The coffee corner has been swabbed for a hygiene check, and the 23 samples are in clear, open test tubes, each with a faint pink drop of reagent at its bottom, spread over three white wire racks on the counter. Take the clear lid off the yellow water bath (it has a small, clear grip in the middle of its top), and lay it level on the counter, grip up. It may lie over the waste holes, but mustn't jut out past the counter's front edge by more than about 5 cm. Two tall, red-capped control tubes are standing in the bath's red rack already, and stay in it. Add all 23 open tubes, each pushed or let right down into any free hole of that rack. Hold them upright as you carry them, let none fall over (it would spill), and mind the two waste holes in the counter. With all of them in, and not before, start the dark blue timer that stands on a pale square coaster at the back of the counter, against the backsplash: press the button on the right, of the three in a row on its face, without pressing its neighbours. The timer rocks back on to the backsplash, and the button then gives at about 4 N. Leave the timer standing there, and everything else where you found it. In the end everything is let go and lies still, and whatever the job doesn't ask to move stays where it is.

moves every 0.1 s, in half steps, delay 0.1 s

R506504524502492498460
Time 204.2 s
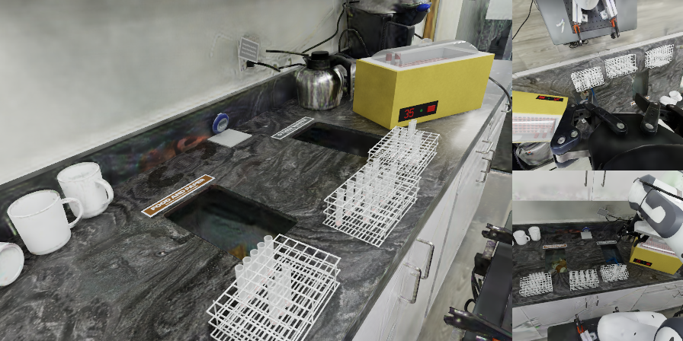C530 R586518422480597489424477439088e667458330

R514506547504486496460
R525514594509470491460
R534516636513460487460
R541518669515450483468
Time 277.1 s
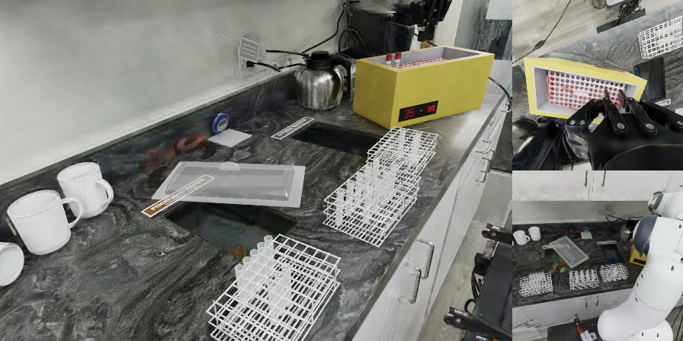C530 R606548497500600498417499444027e631459382

R420524291504474500500
R427548301506474500500
R430568309506476500500
R436578318508476499500
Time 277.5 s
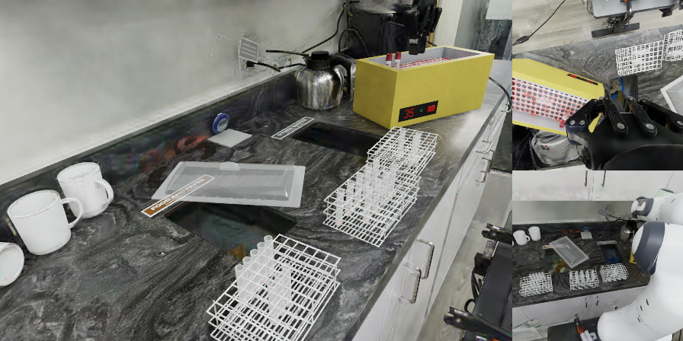C530 R592551471499600497427497432027e637453366

R441580328508476497500
R455580353508480497500
R467578376508482497500
R485576413508490497500
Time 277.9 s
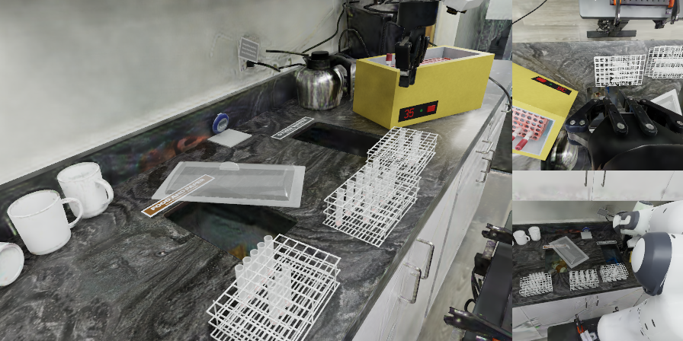C530 R580564449499600497436497423027e641452358

R498574442508496497500
R505562464508500499500
R508556477506502498500
R507546483506502498500
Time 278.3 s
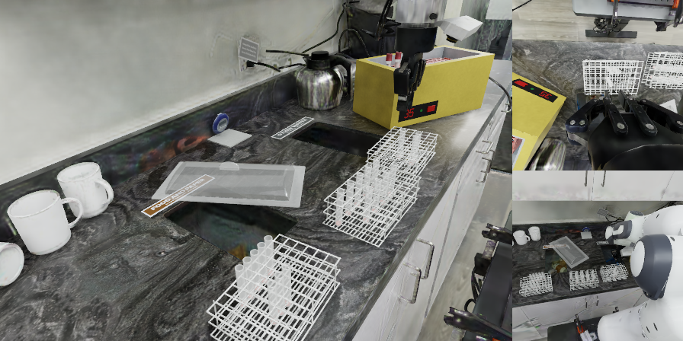C530 R578574441499600498439498420027e640452357

R505540486
R503532486
R503526486
R501522486
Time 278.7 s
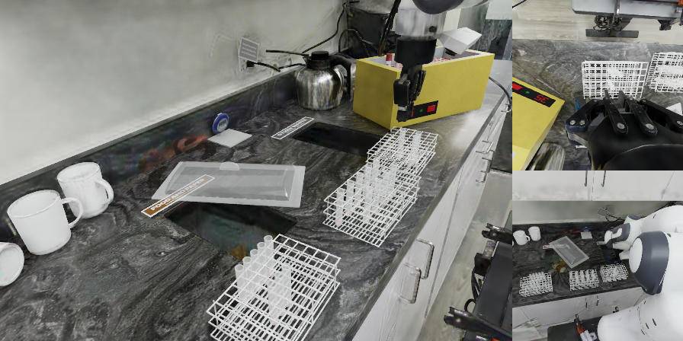C530 R579579441500600498439498421027e639452359

R501518486
R501514486
R501510484
R503508484
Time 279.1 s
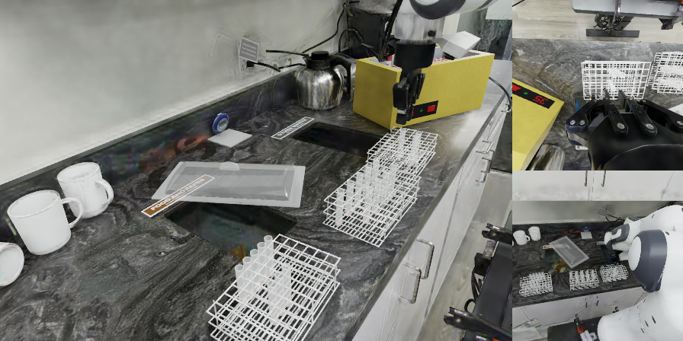C530 R579580441500600498439499421027e638452360

R503508484
R503506486
R503502490
R504496494
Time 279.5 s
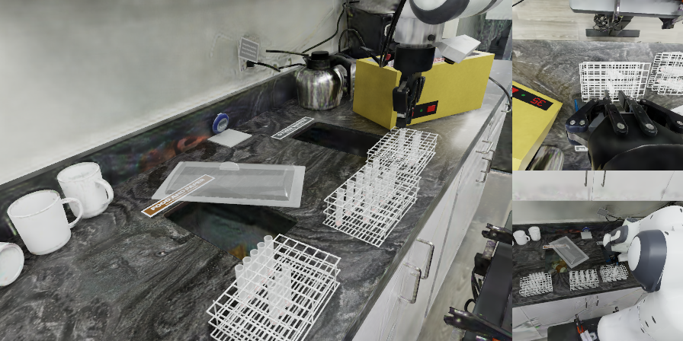C530 R578582440500600499439499421027e638452360

R504492498
R504492500
R504494500
R504496500
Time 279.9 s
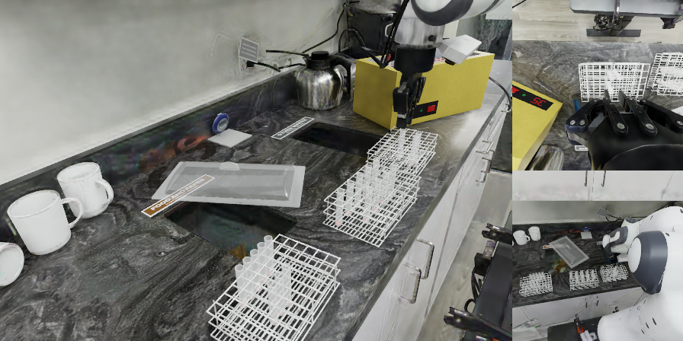C530 R578582439500600500439500421027e638452359

R504500500
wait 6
R498510502
R498518502
R498528502
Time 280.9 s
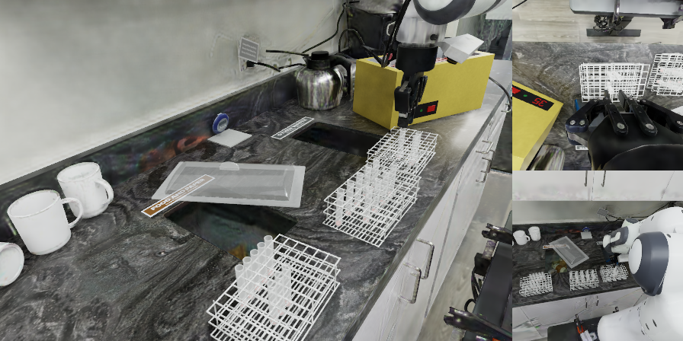C530 R579581439500600500439500421027e639452358

R496538504
R494542506
R494544506
R492538507
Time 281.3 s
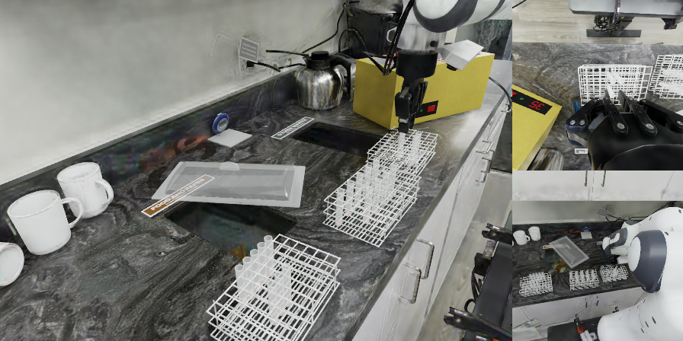C530 R579585439501600500439501421027e637452360

R492532507
R492522507
R492514507
R492510507
